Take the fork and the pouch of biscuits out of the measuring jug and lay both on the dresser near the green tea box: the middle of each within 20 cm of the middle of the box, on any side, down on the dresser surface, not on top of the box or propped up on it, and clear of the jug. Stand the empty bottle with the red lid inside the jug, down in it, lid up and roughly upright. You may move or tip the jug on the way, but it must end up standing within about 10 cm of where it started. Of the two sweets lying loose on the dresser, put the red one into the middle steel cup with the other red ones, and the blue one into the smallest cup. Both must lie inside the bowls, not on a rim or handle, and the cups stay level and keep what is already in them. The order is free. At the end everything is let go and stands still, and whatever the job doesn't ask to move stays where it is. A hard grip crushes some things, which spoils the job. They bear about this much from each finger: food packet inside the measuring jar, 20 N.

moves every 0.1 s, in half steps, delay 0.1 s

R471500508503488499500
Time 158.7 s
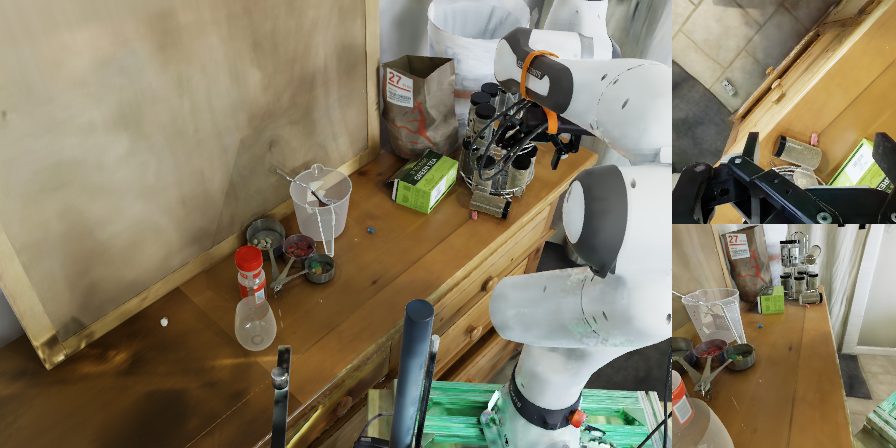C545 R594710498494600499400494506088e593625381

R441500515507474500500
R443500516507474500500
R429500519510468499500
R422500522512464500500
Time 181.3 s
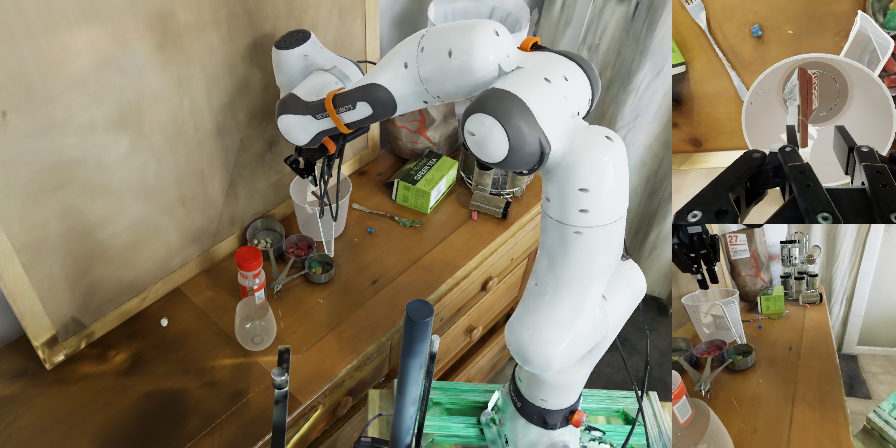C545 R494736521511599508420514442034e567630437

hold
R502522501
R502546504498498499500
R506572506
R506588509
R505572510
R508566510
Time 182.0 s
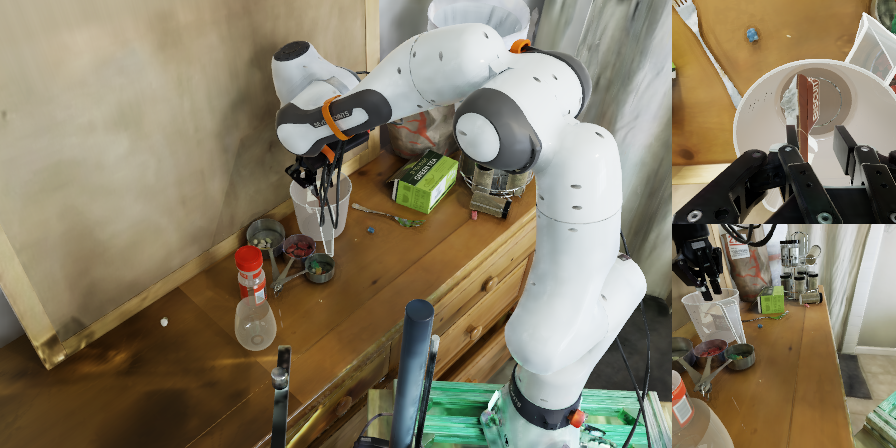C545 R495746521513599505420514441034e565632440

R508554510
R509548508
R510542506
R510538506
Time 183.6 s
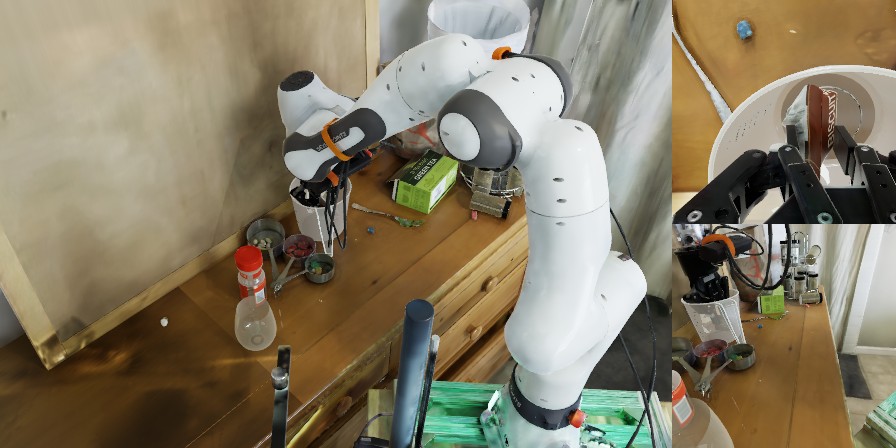C545 R496760523513599507421514441034e562636445

R504504498
R504500498
R503500495
R503500495
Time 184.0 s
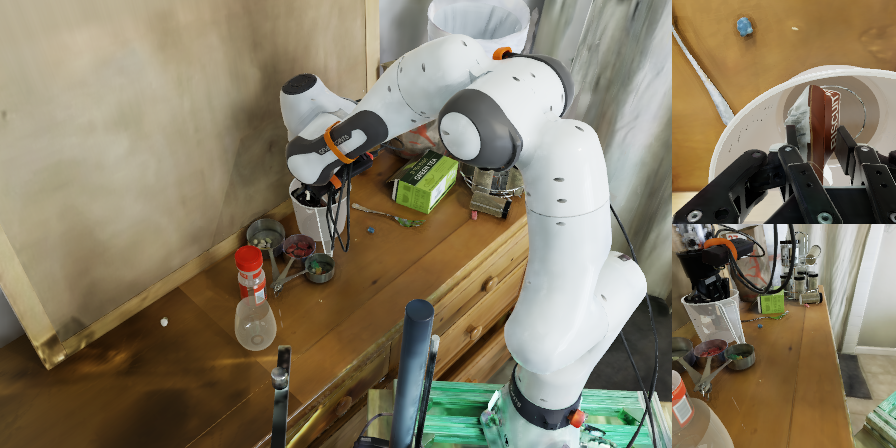C545 R496760523512599508420514441034e562636445

R503500495
R503500495
R502498497
hold
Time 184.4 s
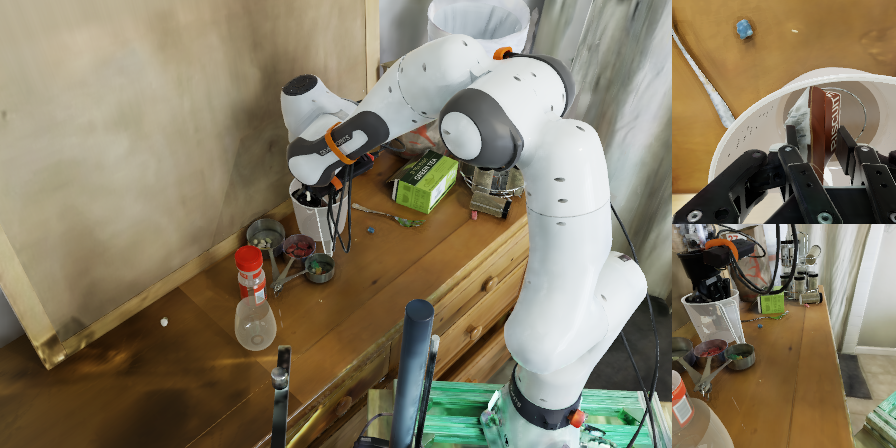C545 R497761523512599508421514441034e562636445

hold
hold
R500498500498500499495
R500498500498500499495
R500498500498500499495
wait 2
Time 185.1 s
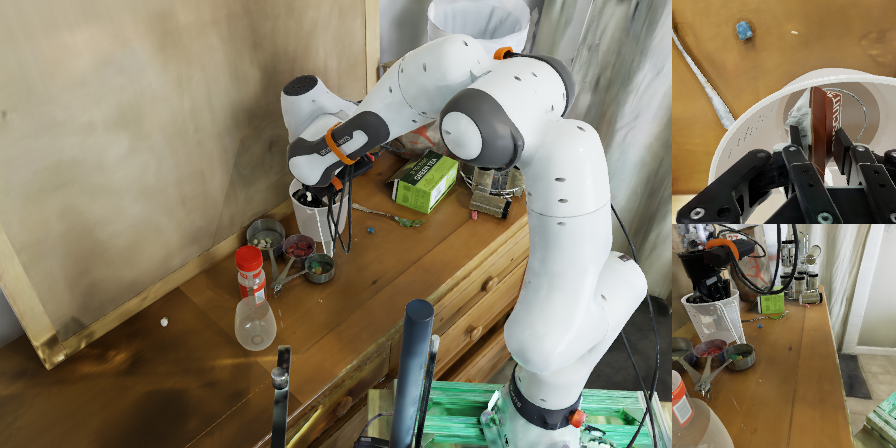C545 R497761522512599508421514441028e562636445

R500500500
hold
hold
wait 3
R494468501
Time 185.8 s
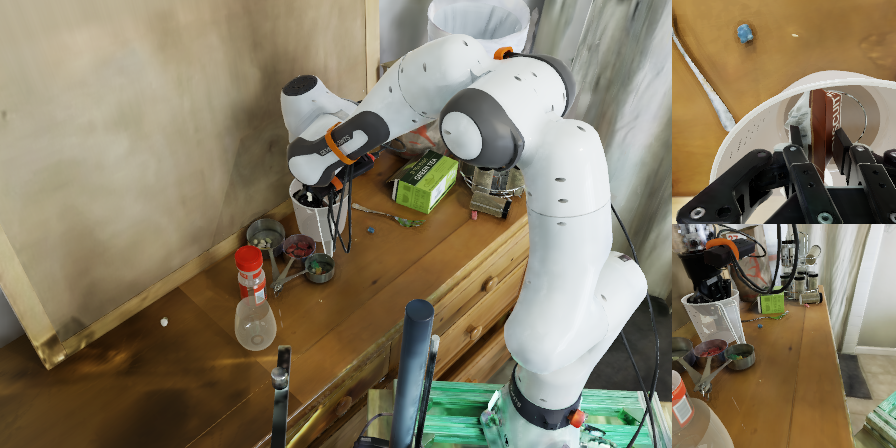C545 R497761522513599507421514441028e563635445

R492438502
R489404503
R487380499
R488368497
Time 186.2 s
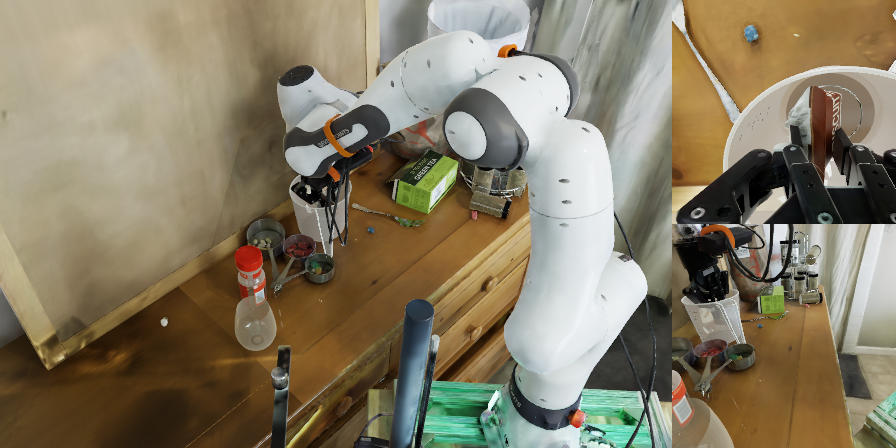C545 R497753522514599507420515441028e564634443

R489368495
R489372495
R489378495
R489418498
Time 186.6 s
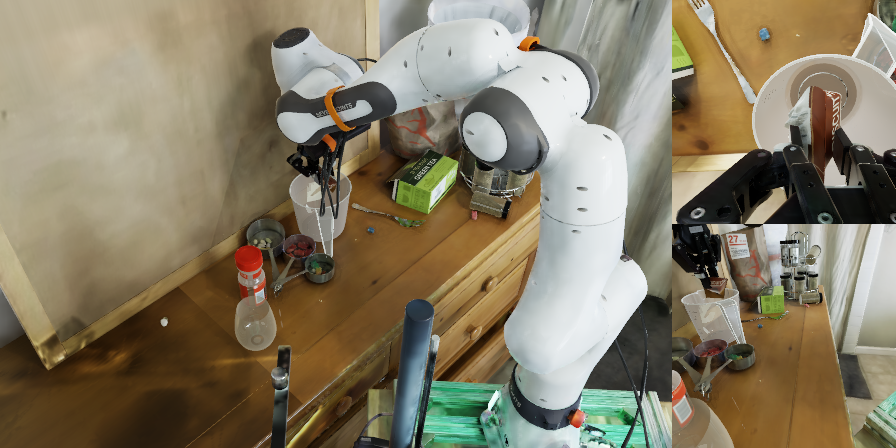C545 R496733522514599508420516442028e568630437

R491454499
R492486502
R492502502
R491504504
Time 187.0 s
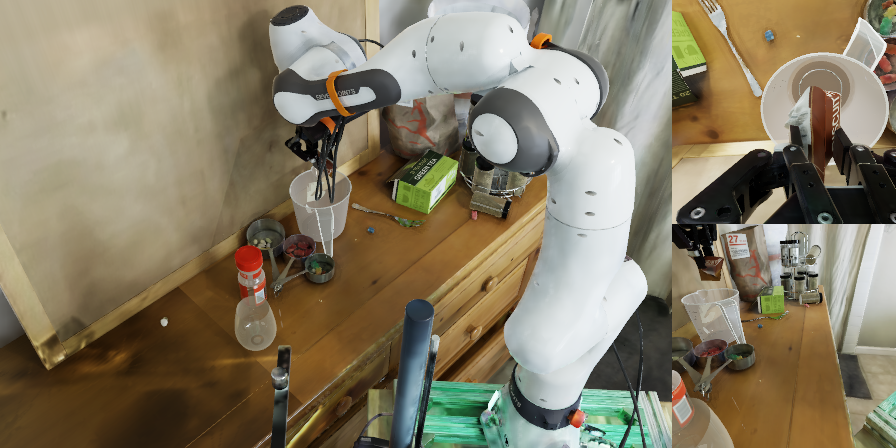C545 R496725521514599508420516442028e570628435

R491504504
R491504504
R491504506
R493504507
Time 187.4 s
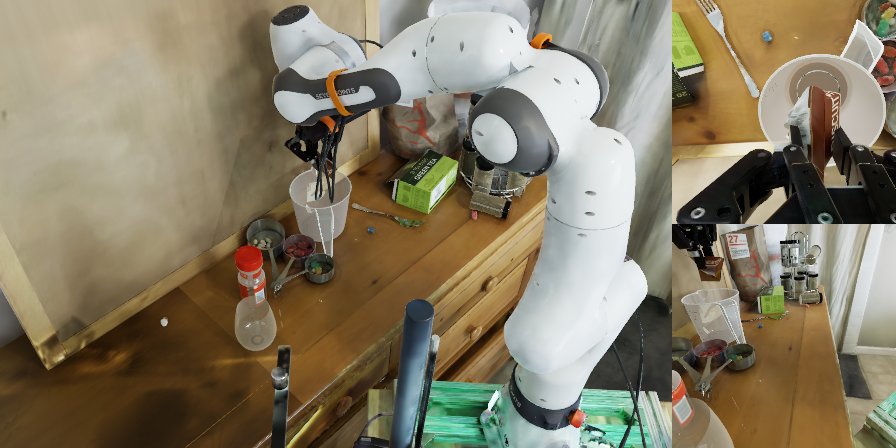C545 R495725521513599507421514441028e569629435

R493502507
R494500506
R495500504
hold
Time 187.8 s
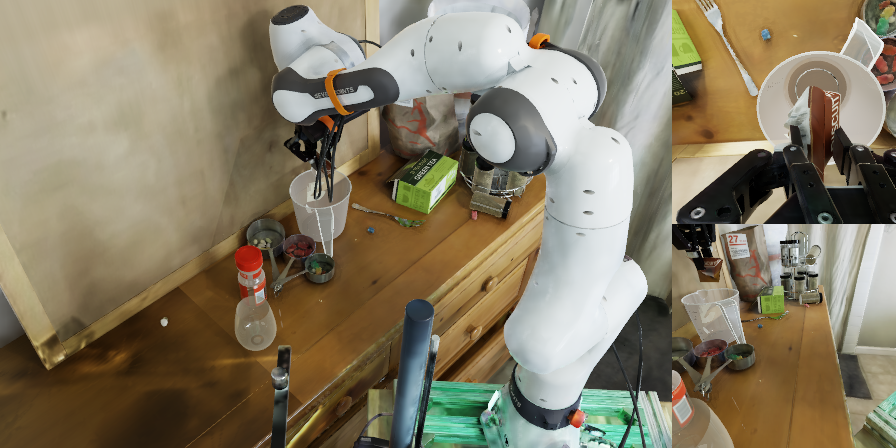C545 R495725521513599506421514441028e569629436

hold
hold
hold
hold
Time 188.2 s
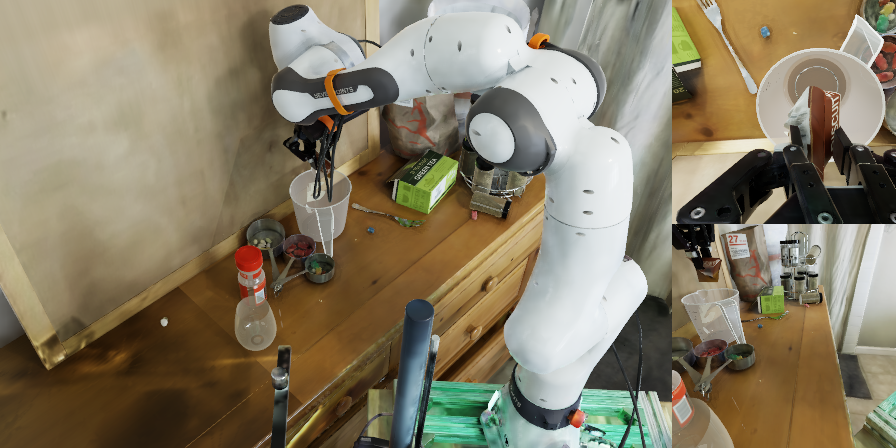C545 R494725522512599507421514441028e569629436

hold
R520494522498508503500
R539488543496514507500
R541486544499514506500
R548494556497516508500
R549504557496518510500
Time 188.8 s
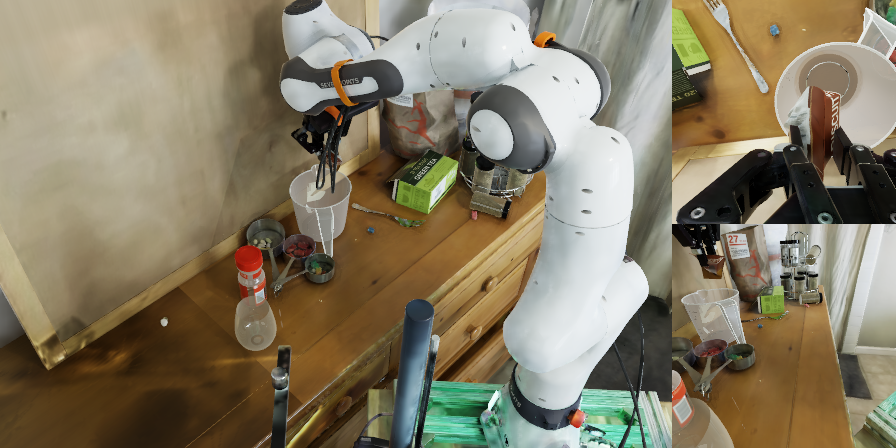C545 R500724528509599505416511446028e571629437

R550512560495518508500
R552528563495520508500
R550542564495520511500
R545552561495520511500
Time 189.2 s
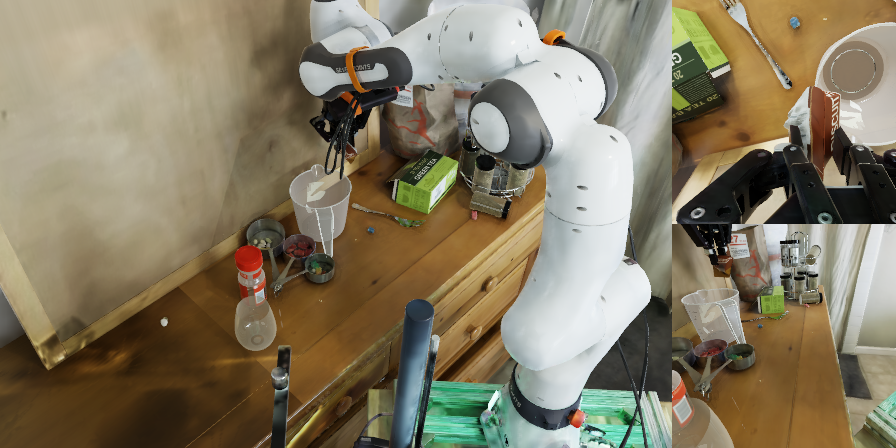C545 R508727537504600502411505455028e572630441

R537564554497516508500
R534572547497512505500
R529576540498510503500
R523584531498506503500
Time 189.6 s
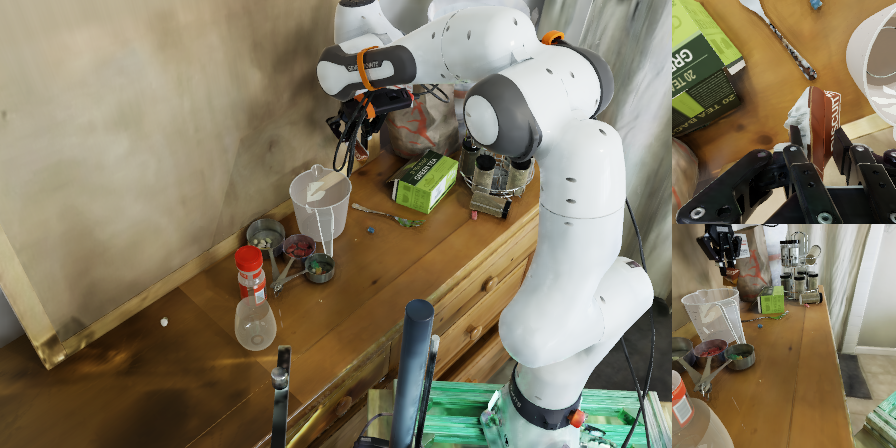C545 R515737545501600500407501463028e572633447

R518584523
R514580516
R511562509
R508552503
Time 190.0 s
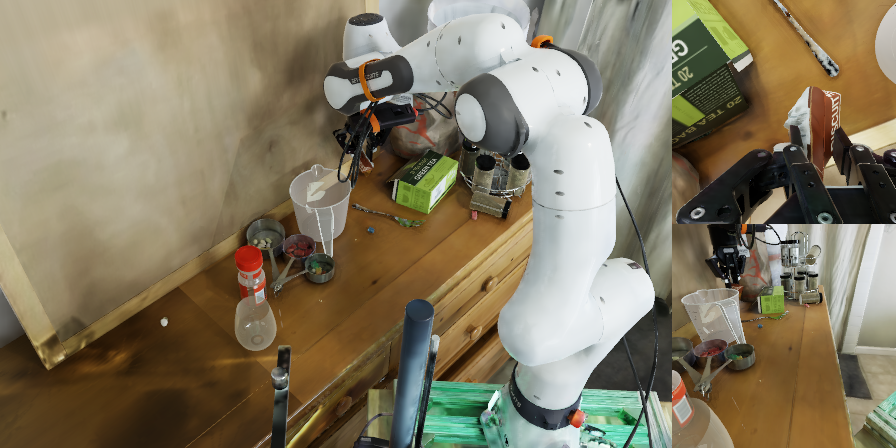C545 R517748549500600500407500464028e570637452

R507542497
R504534493
R505530492
R505526492
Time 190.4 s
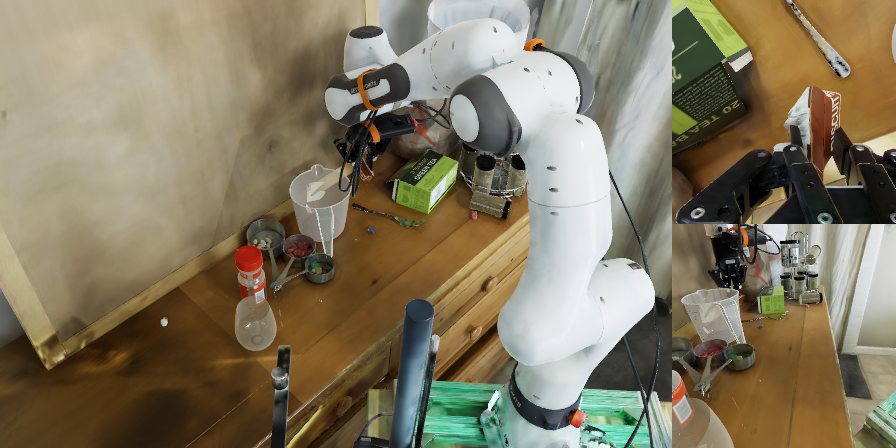C545 R517755550500600500407500464028e569639455

R505520492
R506520490
R506520490
R506520490
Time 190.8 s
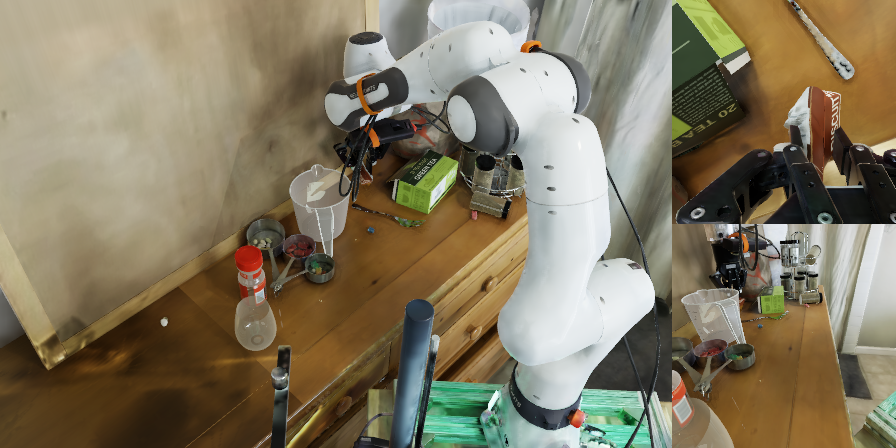C545 R517758550500600500407499464028e569640456

R506518490
R508512491
R508508491
R508504491501498498516
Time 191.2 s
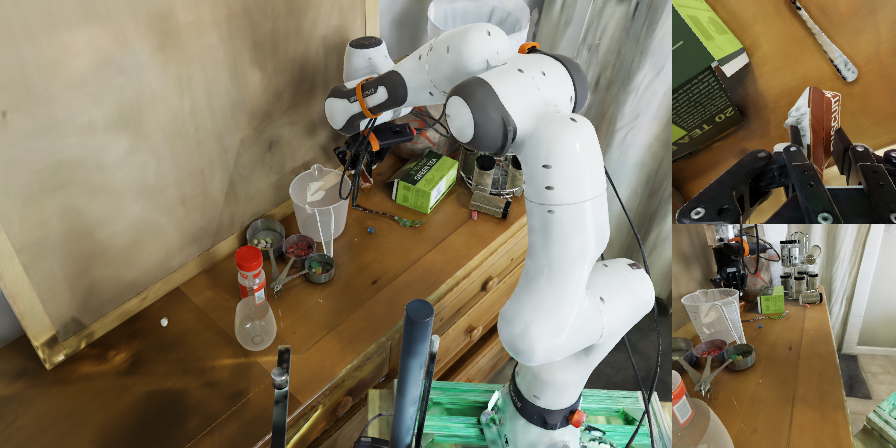C545 R517760550500600500407499464028e568641457

R506502490501498498516
R506502490501498498514
R506502490501498498505
R506498490
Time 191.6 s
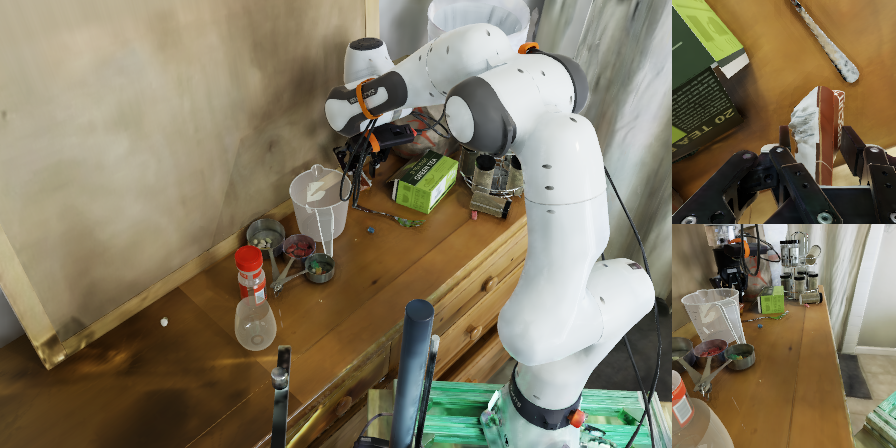C545 R517761550499600500407499464044e568641457

R505496492
R506492494
R505492496
R504492498
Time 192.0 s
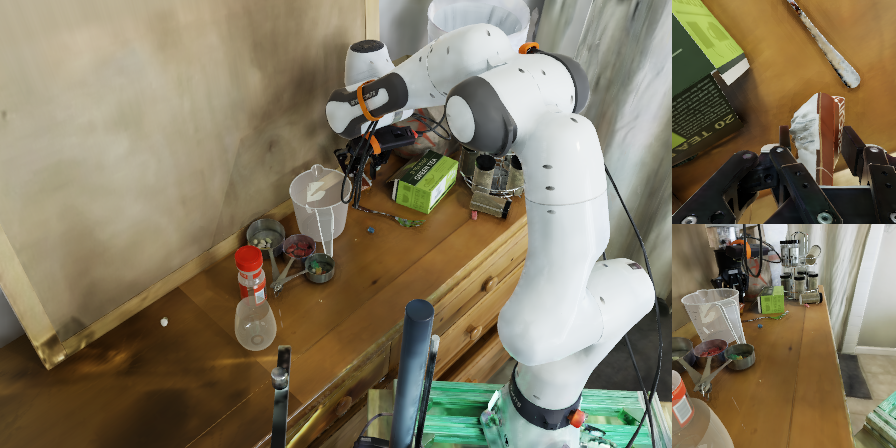C545 R518761549500600500407500463044e569641456

R501496498
hold
hold
hold
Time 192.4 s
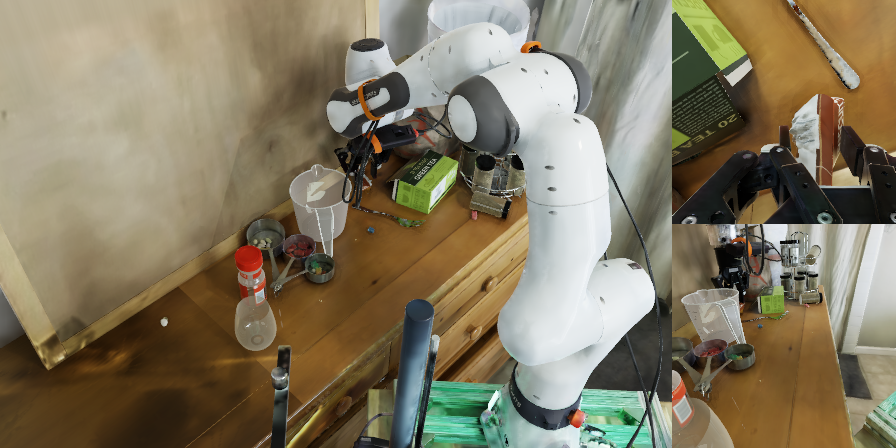C545 R518760549500600500407500463044e569640456

hold
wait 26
R500468500
R502438501
R533418481503514502500
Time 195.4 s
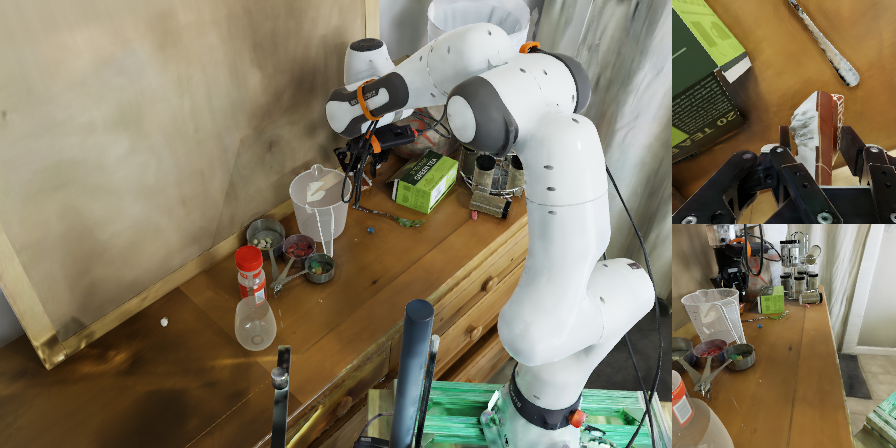C545 R517759550500600501407500463044e569639455

R568408460508526503500
R592422440508530503500
R605442422508530503500
R602462420510528504500
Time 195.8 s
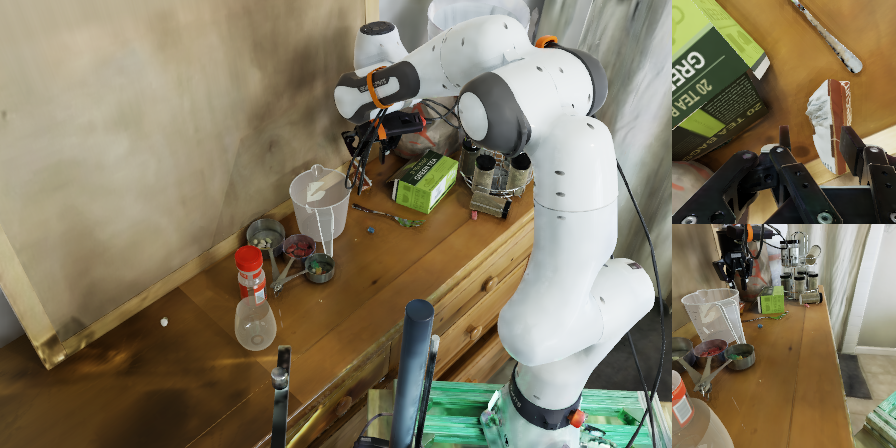C545 R524749550500600505403501474044e573635449

R600478419511528505485
R601486422511528505485
R597488424512526503487
R598490427512526503500
